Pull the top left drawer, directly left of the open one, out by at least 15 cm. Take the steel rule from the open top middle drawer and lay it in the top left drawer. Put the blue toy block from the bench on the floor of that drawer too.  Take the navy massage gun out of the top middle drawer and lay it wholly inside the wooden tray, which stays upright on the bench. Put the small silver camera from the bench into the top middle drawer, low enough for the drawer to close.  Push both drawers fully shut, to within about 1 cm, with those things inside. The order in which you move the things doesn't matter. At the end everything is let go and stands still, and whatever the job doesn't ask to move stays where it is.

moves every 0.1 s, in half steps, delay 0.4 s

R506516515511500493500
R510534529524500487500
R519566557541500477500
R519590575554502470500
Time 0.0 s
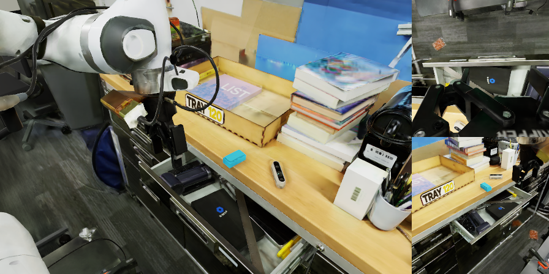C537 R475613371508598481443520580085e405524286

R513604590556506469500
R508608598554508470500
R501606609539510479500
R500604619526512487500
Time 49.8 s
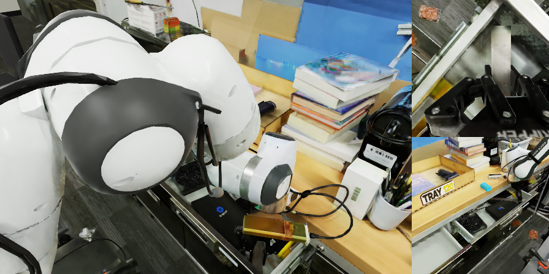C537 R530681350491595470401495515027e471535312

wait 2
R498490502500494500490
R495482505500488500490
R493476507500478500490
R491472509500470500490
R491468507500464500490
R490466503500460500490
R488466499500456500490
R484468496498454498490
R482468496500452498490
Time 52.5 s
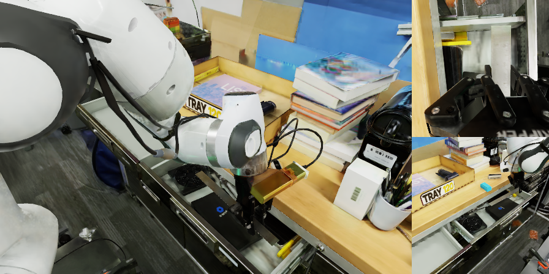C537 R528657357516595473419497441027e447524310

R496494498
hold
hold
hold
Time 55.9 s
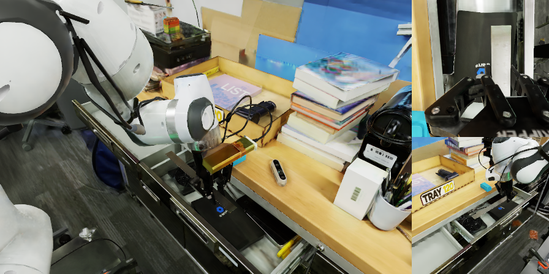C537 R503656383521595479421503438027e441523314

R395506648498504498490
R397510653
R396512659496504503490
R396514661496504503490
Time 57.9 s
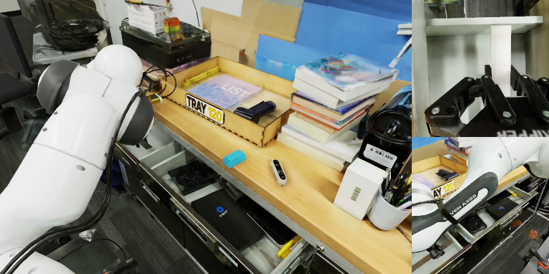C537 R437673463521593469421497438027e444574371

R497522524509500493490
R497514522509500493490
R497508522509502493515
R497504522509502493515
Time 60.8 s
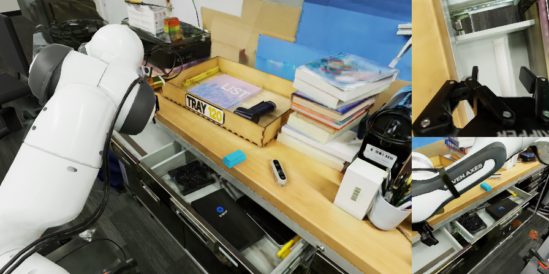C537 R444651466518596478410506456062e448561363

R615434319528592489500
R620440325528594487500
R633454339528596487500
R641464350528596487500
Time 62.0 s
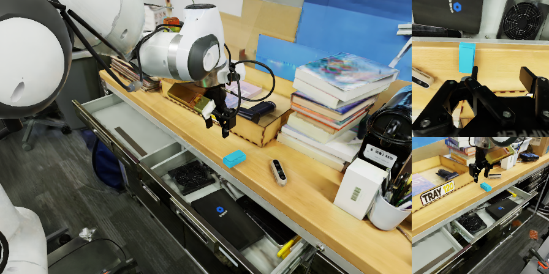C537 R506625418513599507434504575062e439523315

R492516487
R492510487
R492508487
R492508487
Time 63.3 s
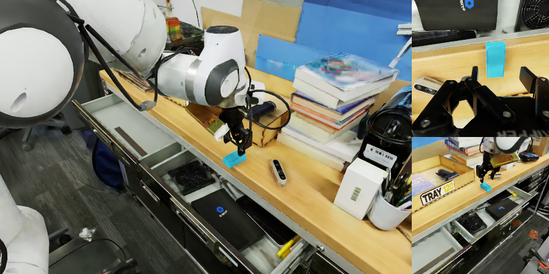C537 R518633409514599509447500585062e443524314

hold
hold
hold
R500520502500496500500
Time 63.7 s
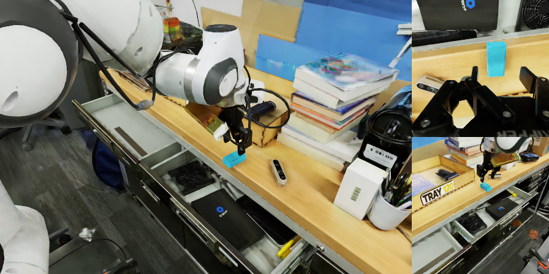C537 R518632409515598509447500585062e442523314

R500538500500492500500
R500552500500490500500
R500562502502490502500
R501558506502492502500
R505552509502494502500
R505536509500494502500
R507524509
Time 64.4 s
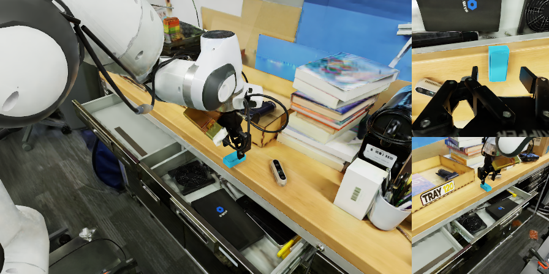C537 R517636408516598509446501584062e443524314

R507514509500498502460
R507508509502498502460
R507508509502498502460
R507508509502498502460
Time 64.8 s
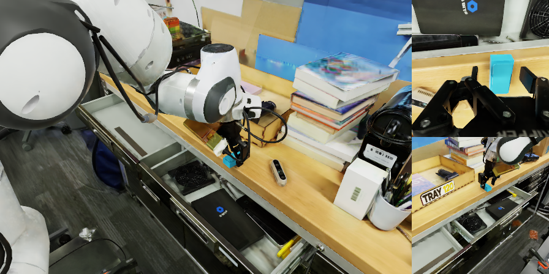C537 R517642408515598509444501583062e445524315

R505508509502498502460
R505506509500498502468
R503506506500498502468
R503506506500498502468
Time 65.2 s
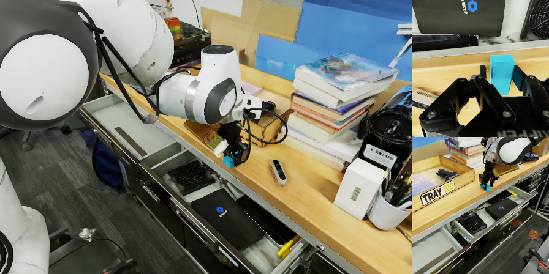C537 R517643408515598510444501583037e446525315

R501506504
R500506502
R498506500
R498506500
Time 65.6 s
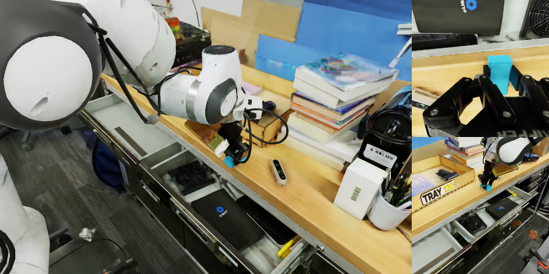C537 R518643408515598510444500583032e447525315

R498484498
R496462498
R496438498
R494418497
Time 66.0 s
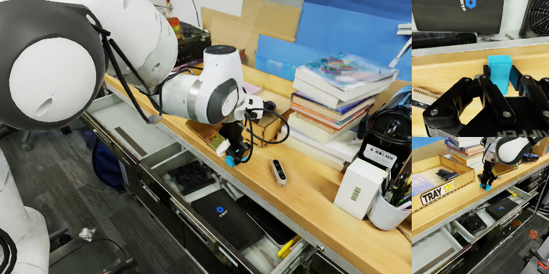C537 R518643409515598510443500582032e447525316

R491426493
R487440490
R484460486
R481472488
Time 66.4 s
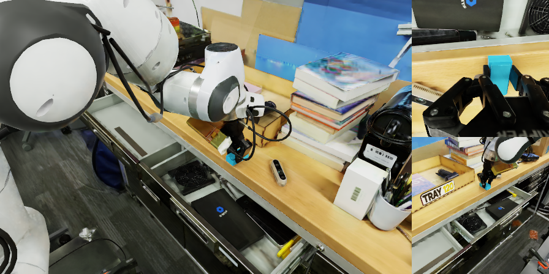C537 R519641410514598511442500582032e447525316

R481476488
R483476488
R485478490
R489482493
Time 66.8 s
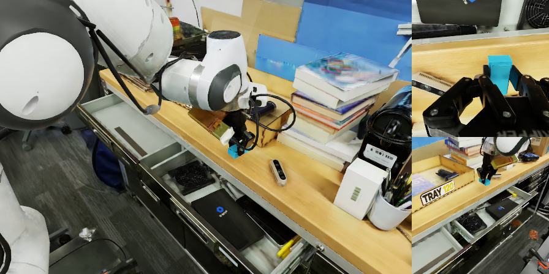C537 R520635410515598511442500582032e445524315

R491490495
R495500495
R497506496
R500508496
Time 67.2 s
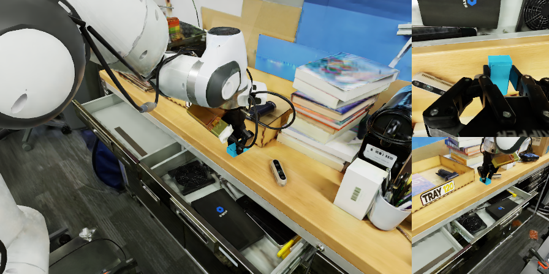C537 R519633409514599510443500582032e443524314

R502506498
R504504502
R504502502
R506500503
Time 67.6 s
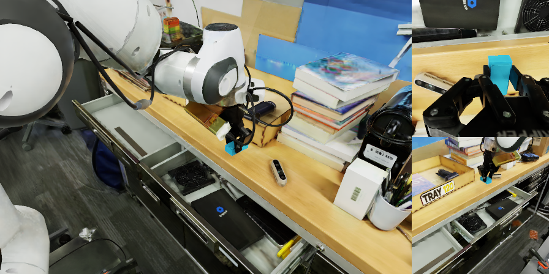C537 R517632409514599510443500582032e442523313

R506500503
R506500503
R506500503
R504500502
R504502502
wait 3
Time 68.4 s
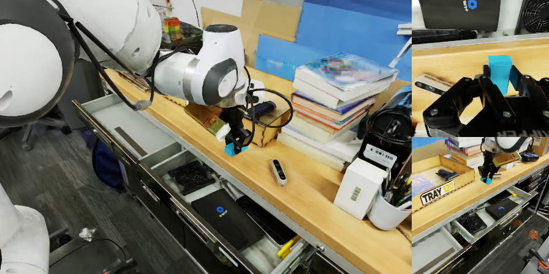C537 R517632408514599509443500582032e442523313

hold
R478502517
R458502533
R416502562500498500490
R385504587
R363504602500498500490
R356502605
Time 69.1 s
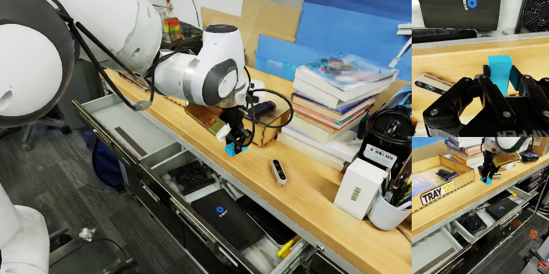C537 R517632409514598510442500582032e441523314

R360502606498500498490
R366500608
R370504611498500500490
R369508613
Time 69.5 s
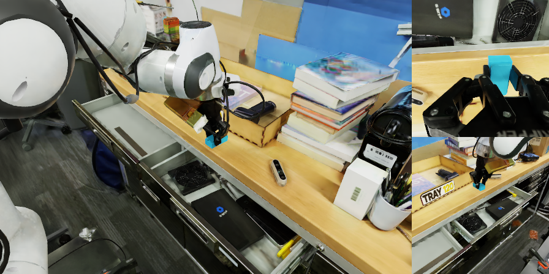C537 R500633421513599511440499580032e440523316

R373524613496502501490
R377540616494502501490
R389566617494502501490
R397586618494502501490
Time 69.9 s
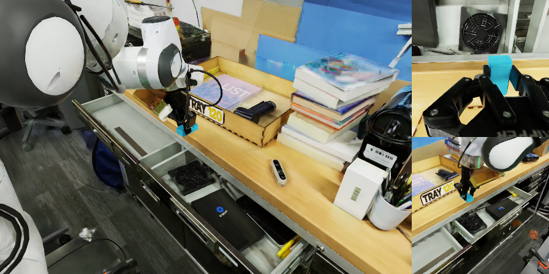C537 R481633434514598513437498578032e439524319

R413608614494504501490
R428624612494504499490
R454632597496506498490
R473634585496506498490
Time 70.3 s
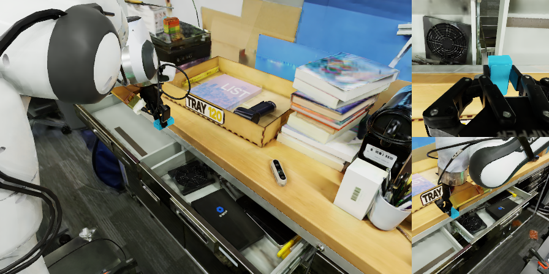C537 R458638451513598514434498575032e445530331

R498632566499506496490
R513628556500508496490
R521610545500508496490
R519592539500508496490
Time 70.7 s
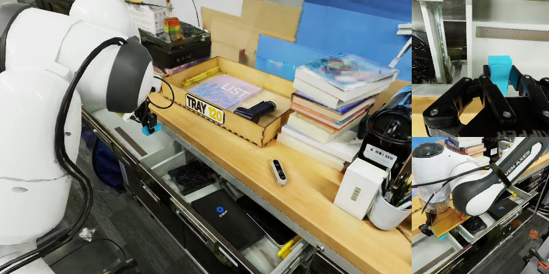C537 R445655463511599512432498574032e451542346

R514566532503506494490
R509546527503506494490
R507526523503506492490
R506512519503506492490
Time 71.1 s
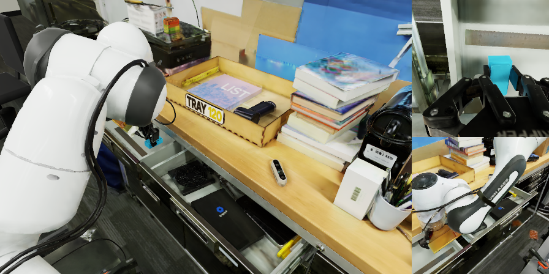C537 R445674468510599510433499574032e454553357

R506504517503506492521
R506504515503506494521
R508504515503506494521
R508504513501508494514
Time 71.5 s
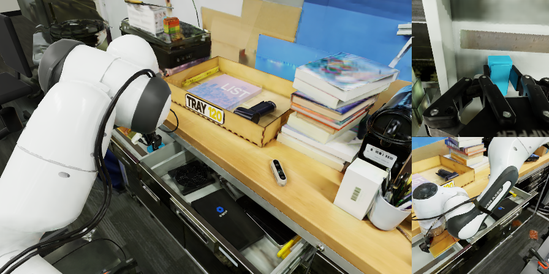C537 R446681469510599510433499574032e455558360

R506504513501506494506
R503504508
R502502502
hold
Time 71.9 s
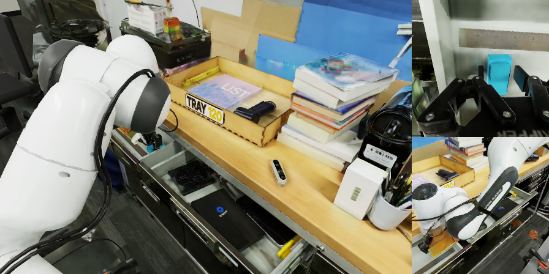C537 R446681470510599511433499574046e454559360

R504498497
R505498495
R503498494
R499498496
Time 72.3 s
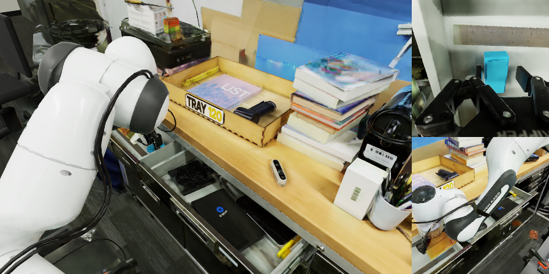C537 R446682472513598512435499576052e453560361

R499498496
hold
hold
hold
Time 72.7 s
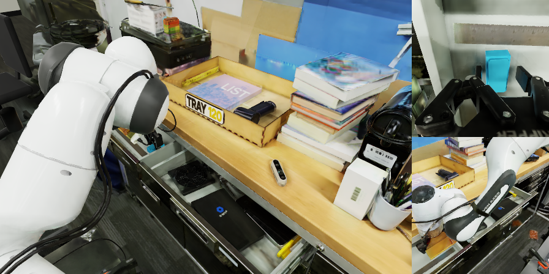C537 R447682472513598511435500576052e453560362

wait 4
R495472493
R491448489
R487400478
R484362466
R502342438498494502506
R523340412496486501506
R557364382496476501500
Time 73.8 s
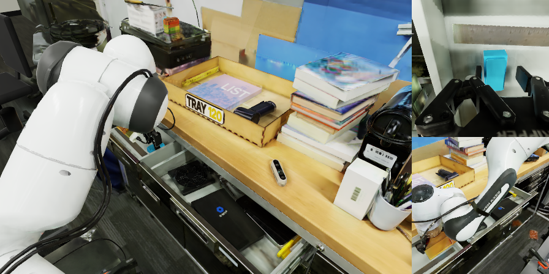C537 R446679472514598511435500576052e453558360

R585390361496470501500
R601412347494466501500
R608424346496466501500
R605426350498464502500
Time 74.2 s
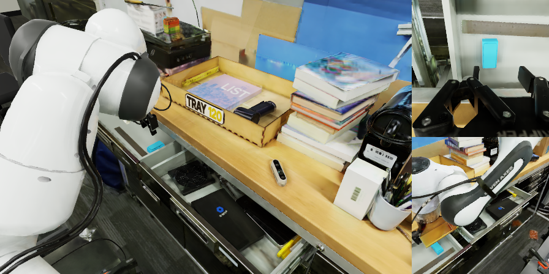C537 R444660470513598512434500575058e451549353

R602426355502464500500
R606426360502464498500
R609426364504464497500
R619432371504462497500
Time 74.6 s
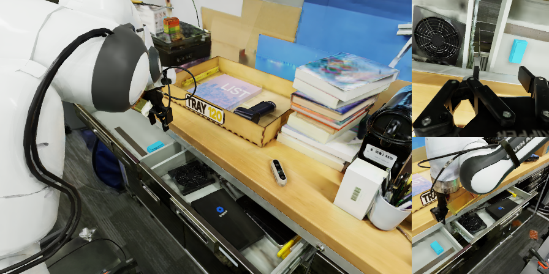C537 R460643451509599509422501563058e450533334

R626436374503462494500
R637446382500462496500
R642454390500462498500
R649466405500462500500
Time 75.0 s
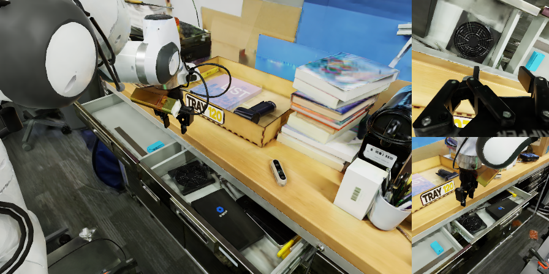C537 R476633432504599510412499548058e440525319

R651476418502464502500
R657484435502464502500
R661490449503462504500
R666504458501464506500
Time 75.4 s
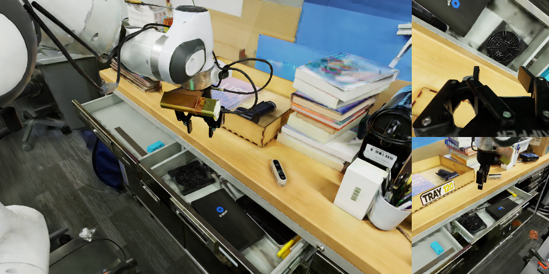C537 R496625415505599509405502531058e433522313

R674516461501464506500
R663536470501470504500
R650552476501476504500
R615554486502484502500
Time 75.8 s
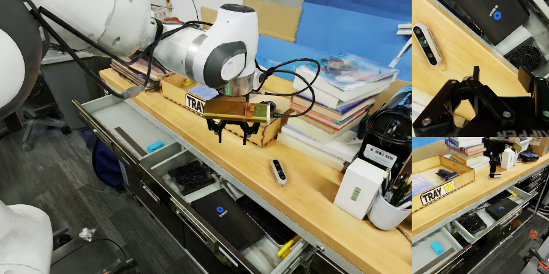C537 R515622403504600508402502517058e437522311

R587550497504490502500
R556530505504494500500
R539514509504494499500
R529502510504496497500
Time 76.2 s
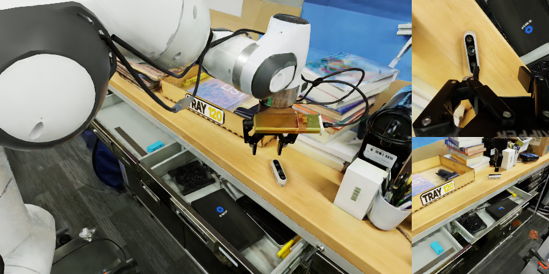C537 R537626395501600507400501503058e451525312

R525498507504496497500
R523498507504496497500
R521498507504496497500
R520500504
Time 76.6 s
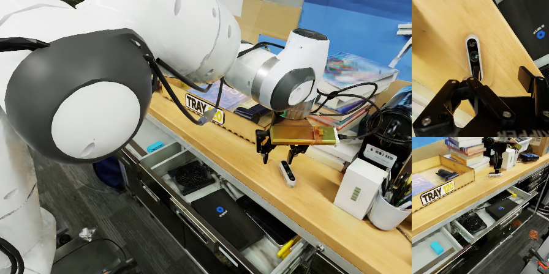C537 R545632393498600507400498501058e460529313

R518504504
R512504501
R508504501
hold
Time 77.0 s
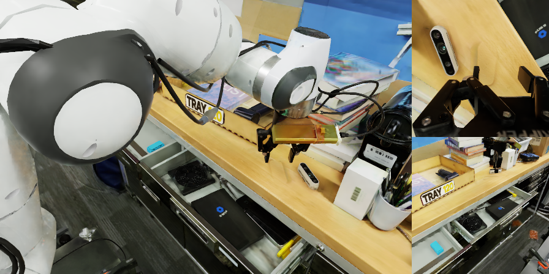C537 R546631394499600508400499499058e461529313

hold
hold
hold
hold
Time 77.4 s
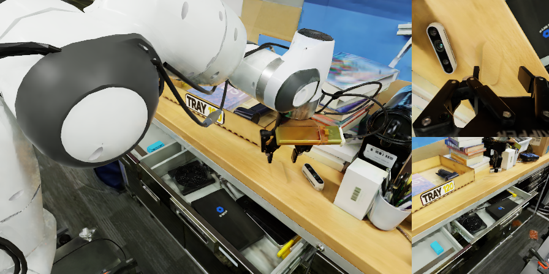C537 R548632394500600509400500499058e462530313

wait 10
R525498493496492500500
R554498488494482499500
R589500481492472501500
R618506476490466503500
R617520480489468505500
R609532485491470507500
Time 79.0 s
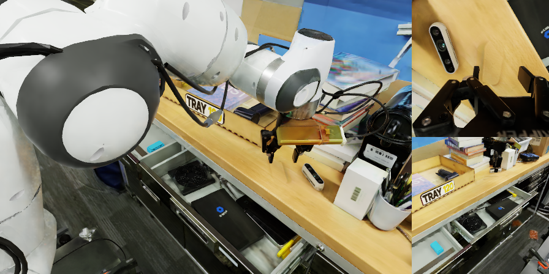C537 R550632394501600508400501497058e463530313

R573556497495480509500
R544574503497488508500
R521576507499494508500
R509568505499496506500
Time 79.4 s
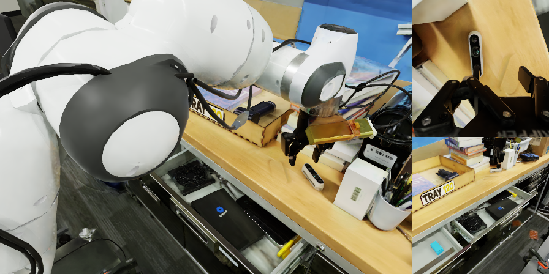C537 R563630389503600503402504482058e470535314

R509544507
R509526507
R509514507500498500460
R509510507500498500460
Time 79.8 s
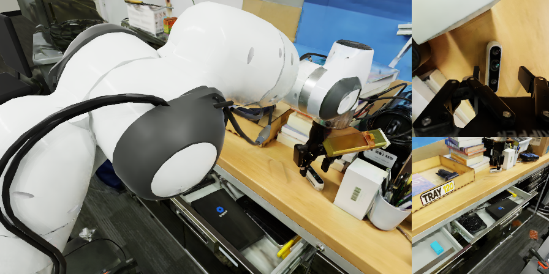C537 R570639388500600501403501476058e478541316

R509508505500500500460
R508508503500500500460
R506506503500500500463
R504504500500500500472
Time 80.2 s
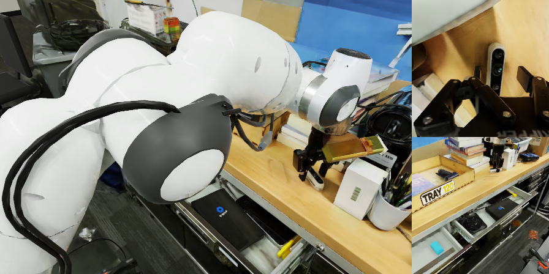C537 R570642389500600501403500475051e479543316

R502502500500500500476
R500502500500500500476
R500502500500500500476
hold
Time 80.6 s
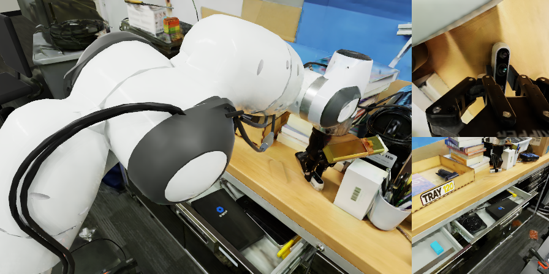C537 R571643389500600501403500475024e480544317

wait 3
R500480500
R500458500
R500436500
R498416500
R492424499
R486440498
R480458496
R476470495
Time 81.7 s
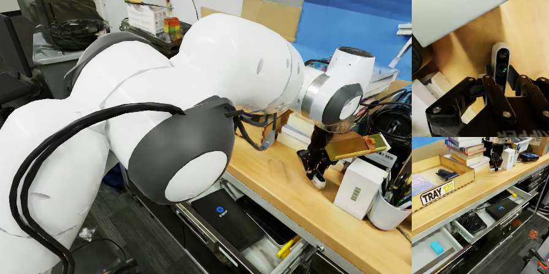C537 R572641390500600502403501475024e480544317

R478476495
R482482496
R488490497
R495500495
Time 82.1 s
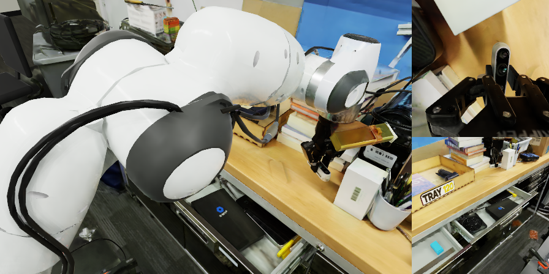C537 R573635390501600501403501475024e479543317

R497506496
R497508494
R499508496
R498506498
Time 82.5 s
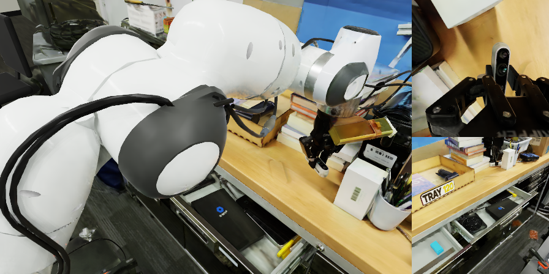C537 R571631390500600501403500475024e478542317

hold
hold
hold
R504498502
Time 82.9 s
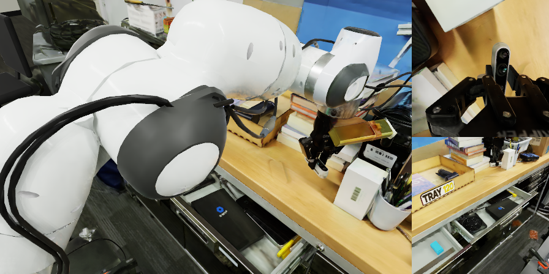C537 R571632389499600501403499475024e478541316

R504500502
hold
hold
hold
hold
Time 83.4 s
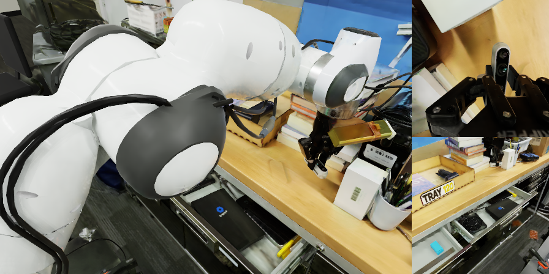C537 R570632389499600501403499474024e478541316

hold
R475500509500508500490
R447500518500516500490
R399500532500530500490
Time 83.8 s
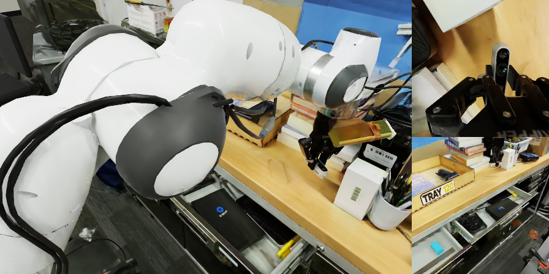C537 R571632389500600501403500475024e477541316

R360498541498540500490
R331496546496548500490
R317494544496552498490
R314494540497554496490
R316494536497554496490
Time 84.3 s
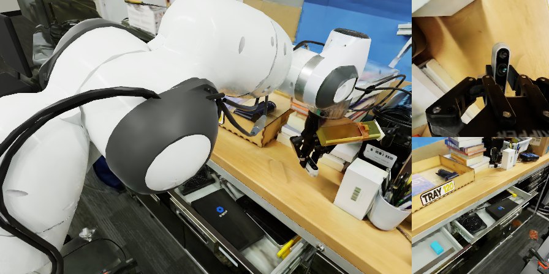C537 R566633392499600503402499480024e476539316

R320494534497556496490
R324494537497556496490
R326496539497556496490
R327498543499556496490
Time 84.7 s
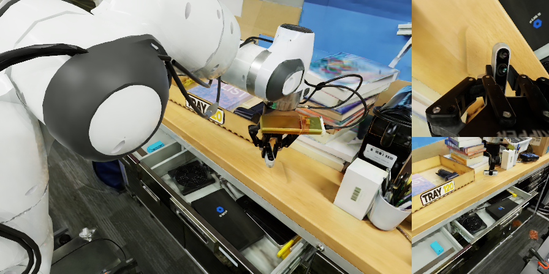C537 R538633403498600503400498505024e461531317

R337518549499558496490
R345536551499560496490
R375576551500560498490
R403608553500558498490
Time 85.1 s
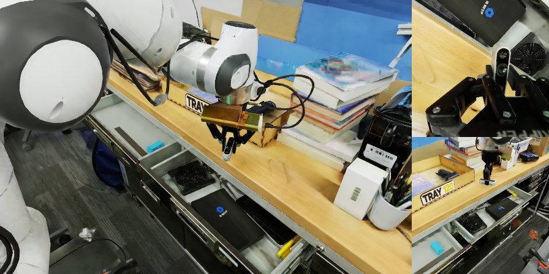C537 R511634409499600502405498532024e447525316

R440634549498552498490
R463654552498546500490
R484654552500532502490
R500648550500520502490
